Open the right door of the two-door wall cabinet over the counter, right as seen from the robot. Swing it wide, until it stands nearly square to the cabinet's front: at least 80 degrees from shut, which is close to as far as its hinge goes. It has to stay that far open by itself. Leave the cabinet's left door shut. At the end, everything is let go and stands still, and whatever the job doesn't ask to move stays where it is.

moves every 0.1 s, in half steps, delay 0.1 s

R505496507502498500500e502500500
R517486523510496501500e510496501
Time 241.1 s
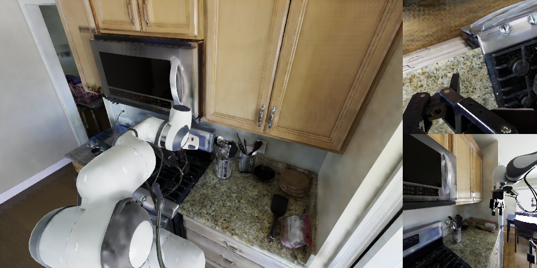C533 R470663417485599508431484570088e452588295

R539470550524490502500e519492505
R567448579538484500500e533488507
R597430599549480497500e547484511
R627414614558480492500e558480517
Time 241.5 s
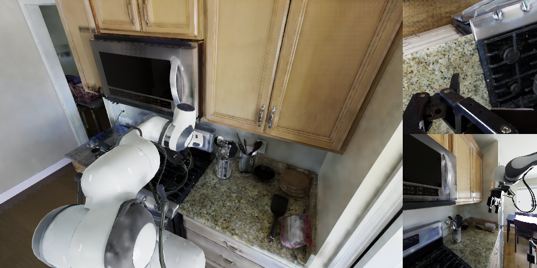C533 R476659424485597520428476565088e455587295

R659400618563480485500e565478524
R689394615564482475500e571478529
R720392601564486465500e572480533
R741394582559490456500e574482535
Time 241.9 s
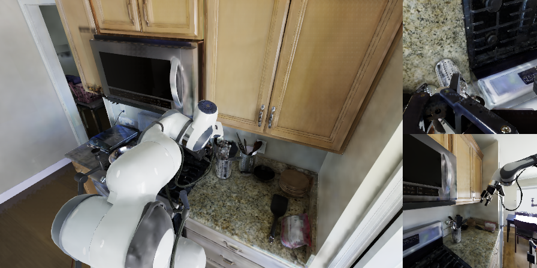C533 R500644441490586551421462549088e463585296

R756398558552496447500e572484535
R762406532545502440500e568486534
R756414507538508437500e562490533
R740426487527512437500e554492532
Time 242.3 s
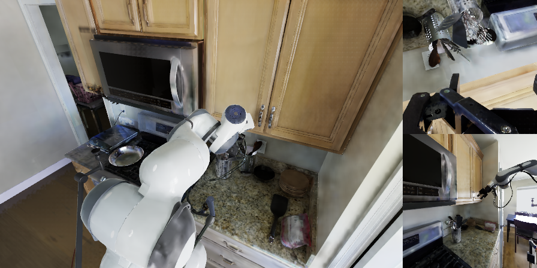C533 R539629448510567574413470539088e473583299

R714436473519514440500e548494531
R681446466512512445500e540494528
R640456470507510454500e531496525
R594468479503506468500e521496519
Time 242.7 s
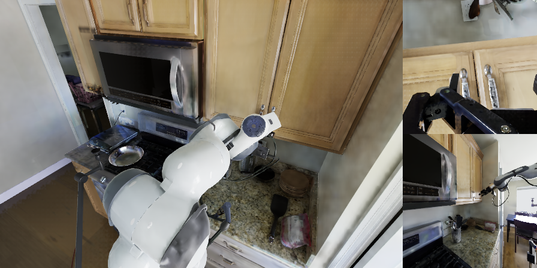C533 R572621442534552579411490545088e479583302

R553478494501502480500e514498514
R526484504500500488500
R513486508499500492500
R509488507499498494500
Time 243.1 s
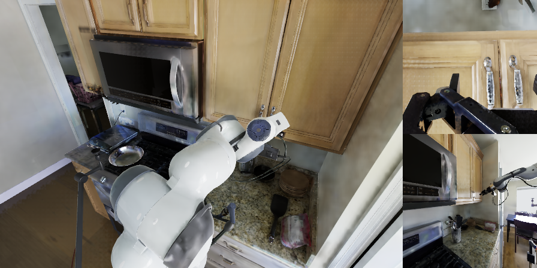C533 R580618440540548578412497547088e481582304

R507490505499498494500
R507490505499498494500
R508492503
R506494503
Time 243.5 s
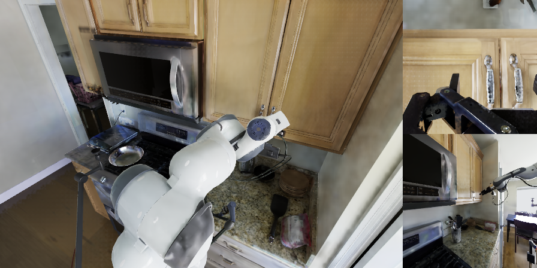C533 R580618440540548578411499546088e481582304

R504498501
hold
hold
hold
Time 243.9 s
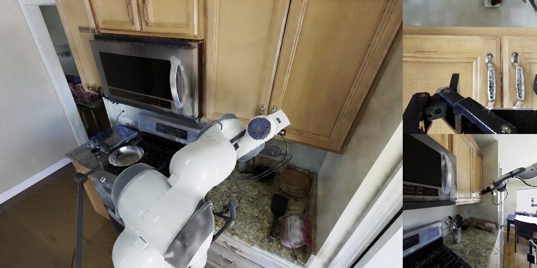C533 R581617440541547578411501546088e482582305

hold
hold
R503498523502500500460
R510496544502498500460
R520494568500498500460
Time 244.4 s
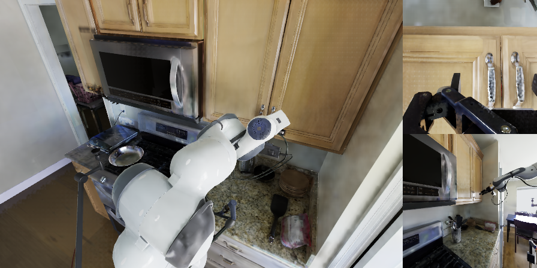C533 R581617441540547578411500546081e482582306

R529496577498498500463
R532496571498500500472
R531498563498502498482
R529498551498502498491
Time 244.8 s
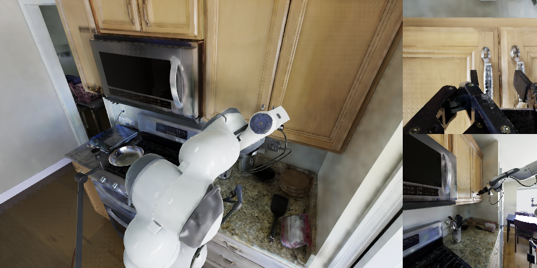C533 R583616451539547579410499545044e486581314

R526498540
R524496532
R519496521
R515498518
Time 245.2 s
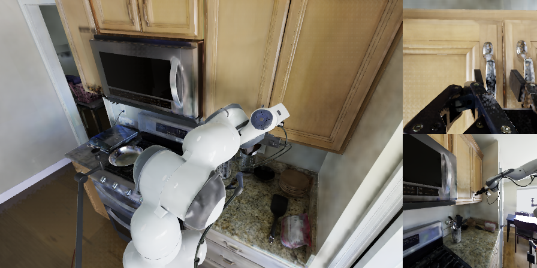C533 R586616457540546579411500545039e488581321

R514498516
R512500518
R508500513
R506502513
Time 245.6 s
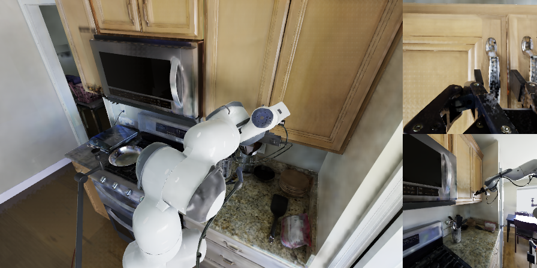C533 R588616460541546579411501546039e488581325

R506502511
R505502509
R503502505
R502502502
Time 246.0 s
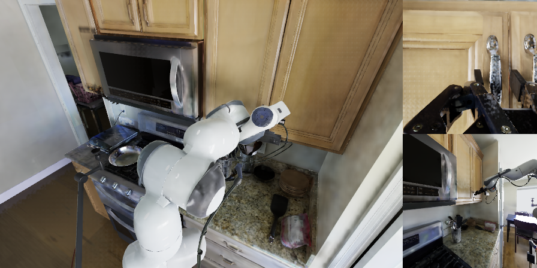C533 R589616461541546579411501546039e488581327

hold
hold
R498504500
hold
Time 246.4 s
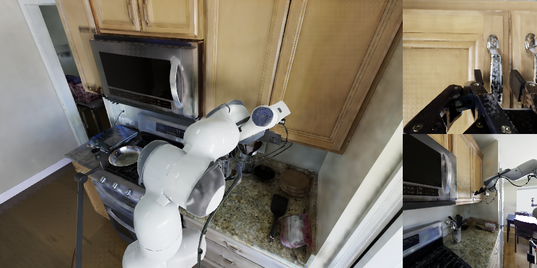C533 R589616461541546579411501546039e488581327

hold
R500502500500500502462
R500502500500500502462
R502500498500500502464
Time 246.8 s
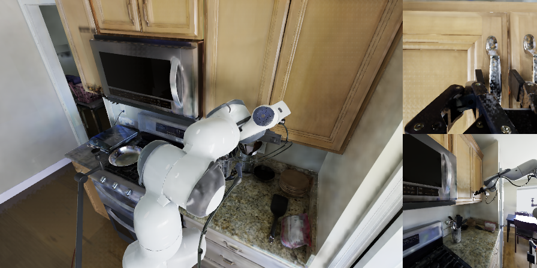C533 R589616461540547579411500545032e488581327

R502500498500500500474
R502500498500500500483
R500500500500500500486
R500500500500500500486
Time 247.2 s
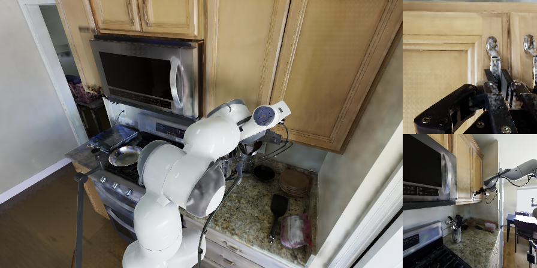C533 R589616461540547579411500545014e488581327

R500500500500500500486
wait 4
R497500490
R493500481500498500490
R486500456500494500490
R478500432500490500490
R473500405500486500490
R470500384502484500490
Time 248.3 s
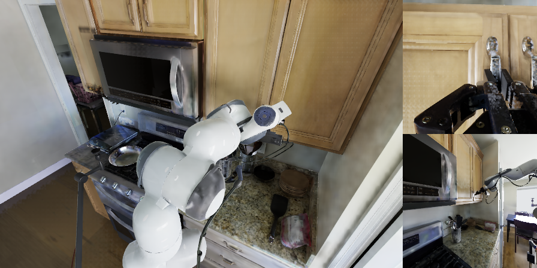C533 R588616459538548579410501543014e488581324

R474500391502486500490
R479500384504486501490
R485500381502486498490
R489500381502488498490
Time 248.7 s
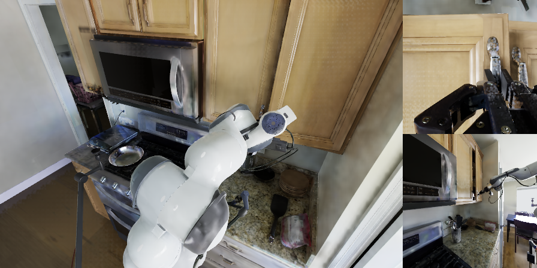C533 R584616447531548582406500535014e489582309

R496500376502488498490
R502500375504490499490
R506500380505492497490
R514500379505492497490
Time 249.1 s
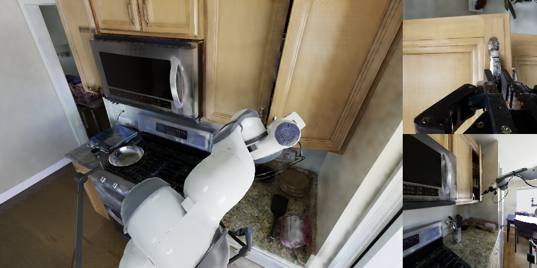C533 R583616433523549584404499527015e488586295

R520500380503492496490
R523500386502492498490
R529500387502492498490
R535500388503492496490
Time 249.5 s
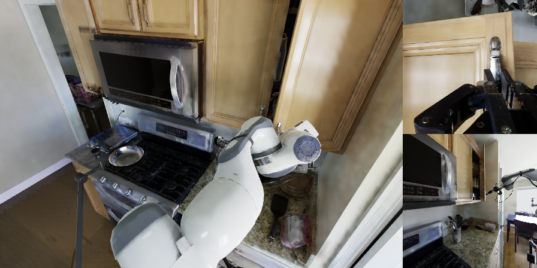C533 R584616418517548586402499520015e486592283

R537500396503492496490
R543500399500492498490
R549500402500490498490
R550500408498490498490
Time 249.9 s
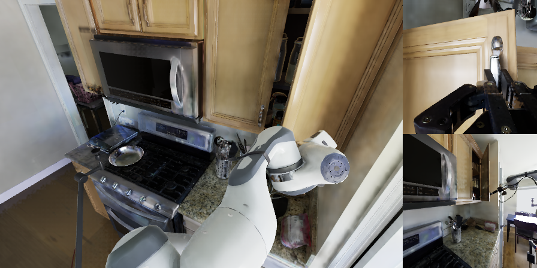C533 R588616403511547588401499513015e486597275

R555500411498490498490
R559500416498490498490
R558500424498490498490
R561500430498488498490
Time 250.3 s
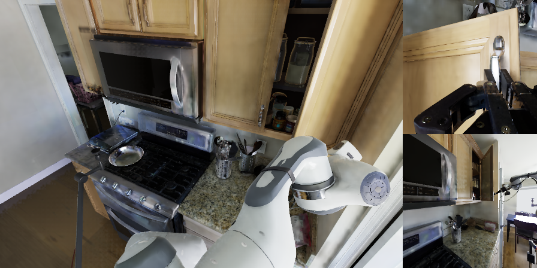C533 R595616389506547588400499507014e488600272

R564500433498488498490
R564500437500488498490
R570500437500488498490
R576502438500486500490
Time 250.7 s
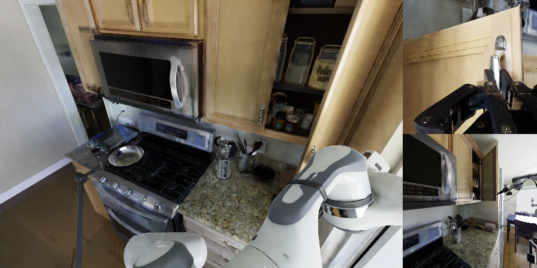C533 R603616378501547588400500501014e493602271

R568502449498488500490
R572502450498486500490
R574502452498488500490
R560502466498490500490
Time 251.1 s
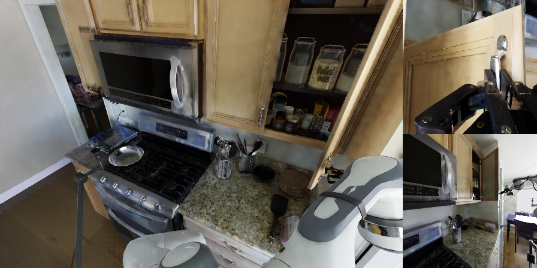C533 R611616370496546588400500495014e501605272

R561502469500492500490
R556502474500492500490
R552502477500492500490
R549502481500494500490
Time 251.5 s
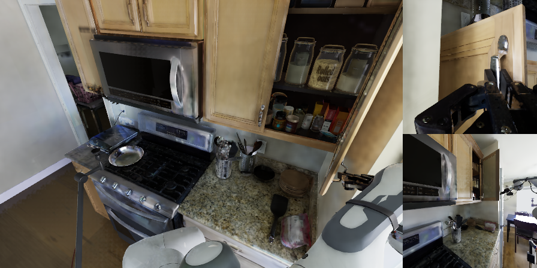C533 R619616363491547588401500489013e511608275

R547502485500494500490
R542502486
R536502491
R533502493500498502490
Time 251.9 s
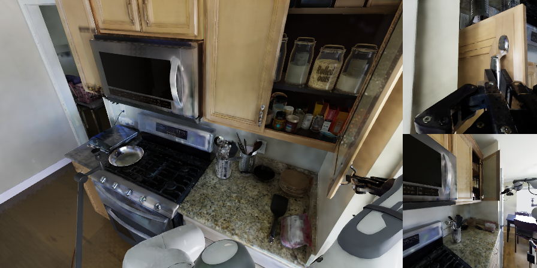C533 R624616361488547587401501486013e517611277

R531502494
R531502494500498502490
R527502496
R525502498
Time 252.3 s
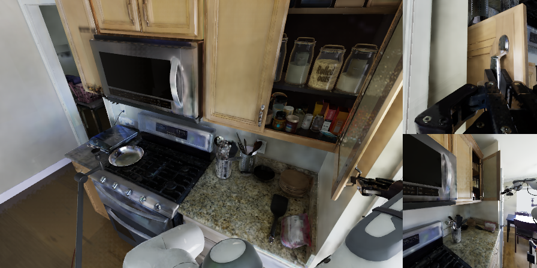C533 R626616359487547587401500485013e521613279

R525502498
R520502499
R518502501
R516502502
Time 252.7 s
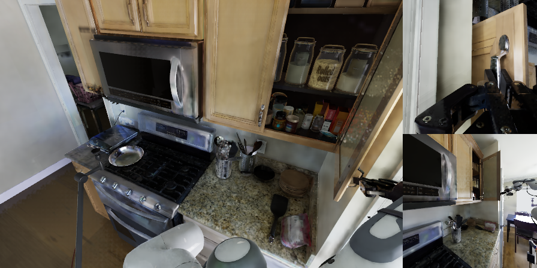C533 R628616358486547587401500484013e523614280

R514502504
R514502504
R511502506
R509502505
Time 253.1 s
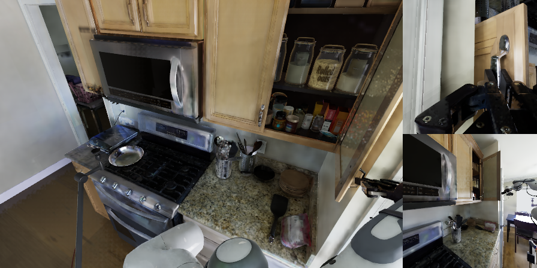C533 R629616358486547587401501484013e524614280

R505504507
R503504508
R499504510
R499504510
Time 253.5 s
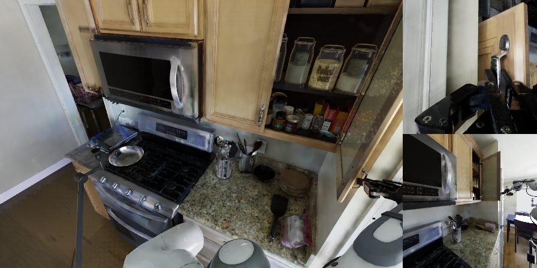C533 R630616357487547587401500485012e525615280

R498504512
R498504512
R499504510500498500514
R499504508500498500509
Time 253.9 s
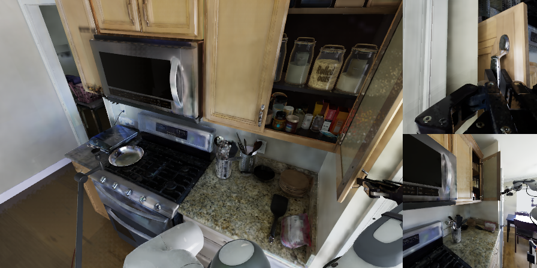C533 R630616357487547587401500485012e525616280

R500500500500498500509
R502498486
R506486460
R503478440
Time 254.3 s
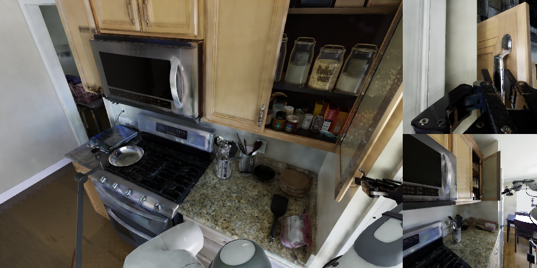C533 R629616358485547587401499484021e525616280

R501482439
R493484438498500500519
R488488446498500500519
R485492451496498499516
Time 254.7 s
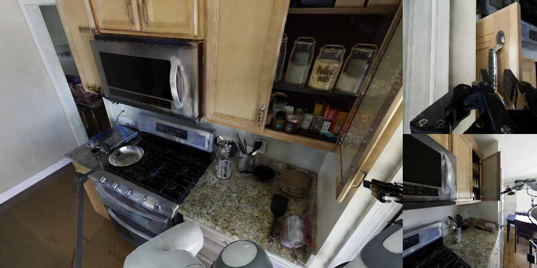C533 R630612351486546588401500485028e526617280

R484492455496498499507
R484494459
R485496465
R484498469496498499540
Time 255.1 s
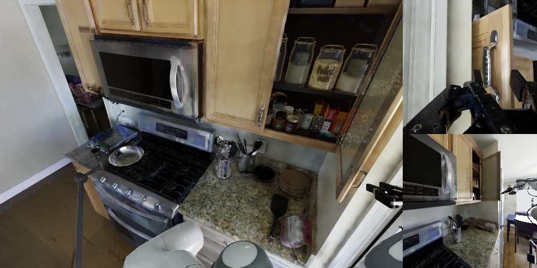C533 R629610346486546588401500485040e526617280

R482500469496498499540
R482500469496498497540
R483498467496498497537
R482500471496498497528
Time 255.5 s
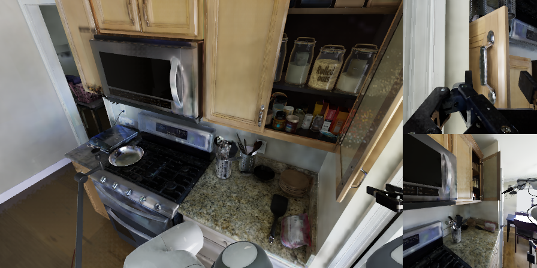C533 R629610344486546588401499485064e526617280

R483500477496498497520
R485502482498498498511
R486502486
R486504486
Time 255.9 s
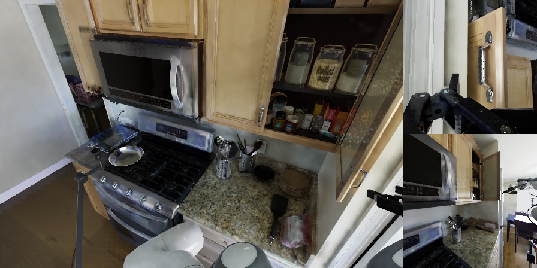C533 R628609342486546588401499485089e526617280

R486504486
R488504488
R489504492
R492504497
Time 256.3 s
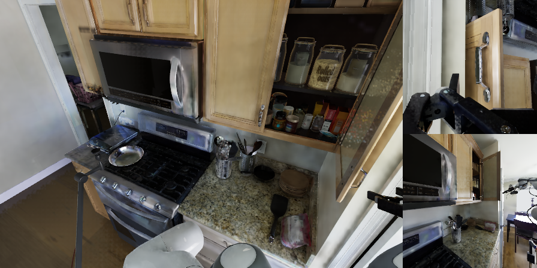C533 R627609341486546588401499485089e525617279

R496504501
R497504504
hold
hold
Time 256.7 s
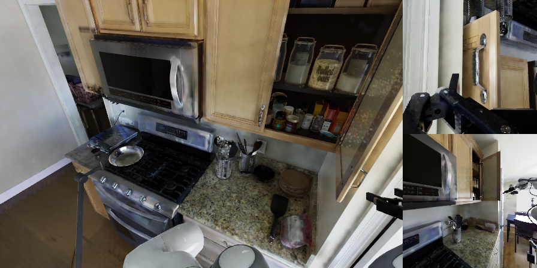C533 R627610341485546587401500484089e524617278

hold
R502496498
R502496498
hold
hold
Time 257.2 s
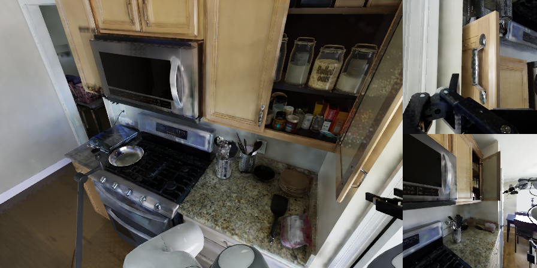C533 R626610341485547587401500483089e524617278

hold
R504500503
R504502501
R504502501
R504502501
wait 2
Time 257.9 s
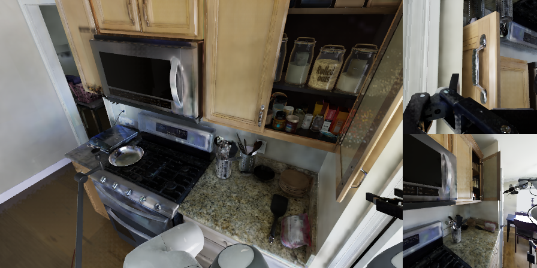C533 R627610340486547587401500484089e524616278

hold
hold
hold
hold
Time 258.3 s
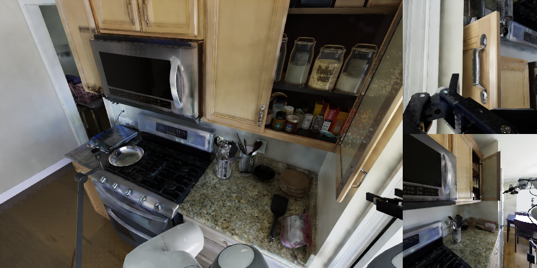C533 R627610340486547587401500484089e524616278

hold
hold
hold
hold
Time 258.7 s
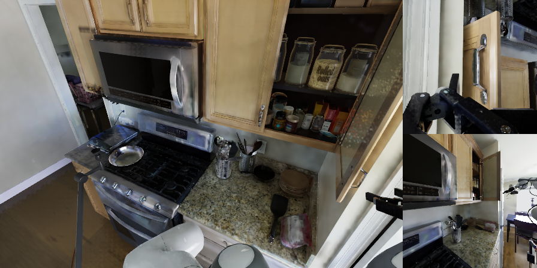C533 R627610341486547587401500484089e524616278

hold
hold
hold
hold
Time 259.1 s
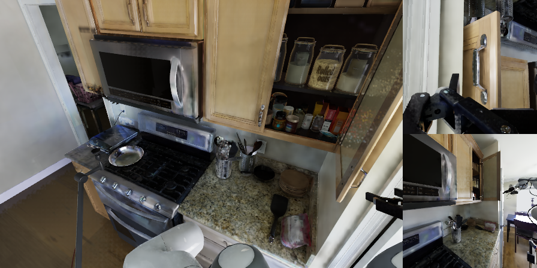C533 R627610341486547587401500484089e524616278

done
